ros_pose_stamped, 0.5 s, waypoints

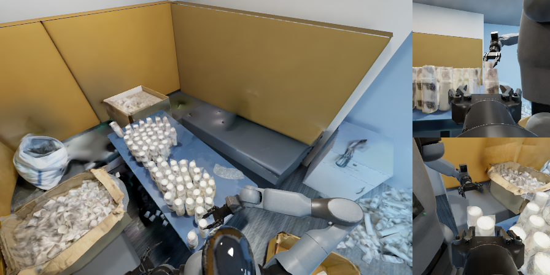R 240 68 184, -24 75 -62, 95 31 1, 44. L 138 256 128, 61 -79 10, -79 -61 0, 82. Camera -43 57 1143, 68 -1 -73, 0 -100 0
right_pose: {position: {x: 0.2400, y: 0.0676, z: 0.1840}, orientation: {x: -0.527, y: -0.728, z: -0.261, w: 0.351}}
right_gripper: {position: 0.0435}
left_pose: {position: {x: 0.1375, y: 0.2557, z: 0.1277}, orientation: {x: 0.604, y: -0.295, z: 0.665, w: 0.326}}
left_gripper: {position: 0.0823}

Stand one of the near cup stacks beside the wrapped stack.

right_pose: {position: {x: 0.2374, y: 0.0713, z: 0.1647}, orientation: {x: -0.528, y: -0.728, z: -0.260, w: 0.352}}
right_gripper: {position: 0.0227}
left_pose: {position: {x: 0.1375, y: 0.2555, z: 0.1277}, orientation: {x: 0.604, y: -0.296, z: 0.664, w: 0.326}}
